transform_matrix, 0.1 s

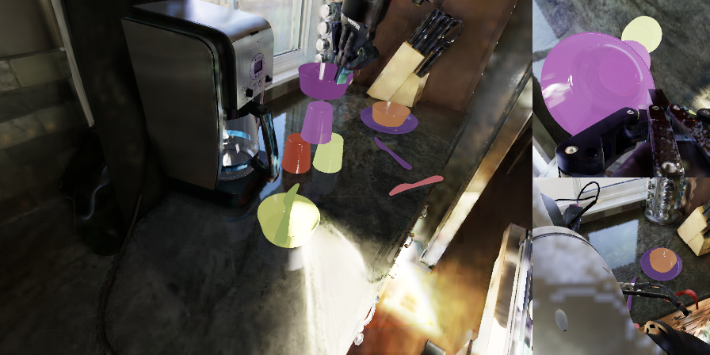R 520 2 252, 21 -13 -97, -84 48 -25, 2. Camera 264 531 430, 51 -61 -61, -76 -65 2
matrix: -0.496 -0.842 0.212 0.520 -0.869 0.479 -0.128 0.002 0.006 -0.248 -0.969 0.252; gripper: 0.002

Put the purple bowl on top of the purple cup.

matrix: -0.495 -0.842 0.213 0.518 -0.869 0.480 -0.123 0.005 0.001 -0.246 -0.969 0.229; gripper: 0.000
